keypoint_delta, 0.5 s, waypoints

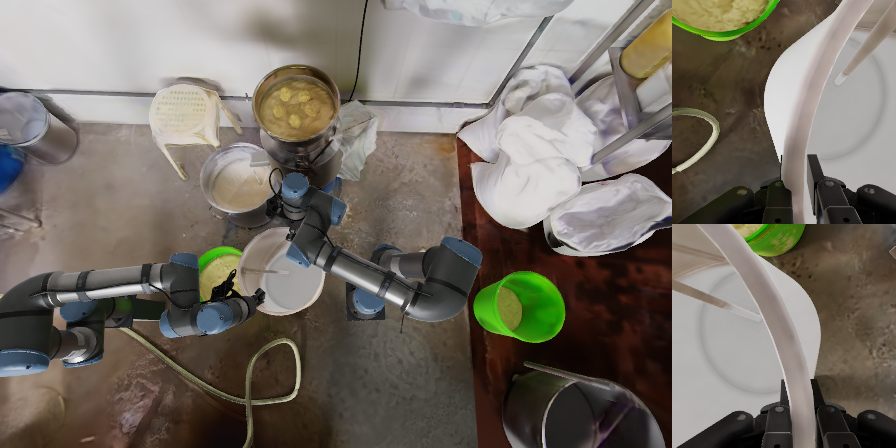R -133 1198 312, -8 97 -23, 32 24 91, 13. L -253 1197 76, 16 97 19, 61 -25 75, 13. Camera 1772, 1 96 28, 100 -1 0

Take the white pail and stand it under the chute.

R500499499503503511494498488 L500500502520491525480508475
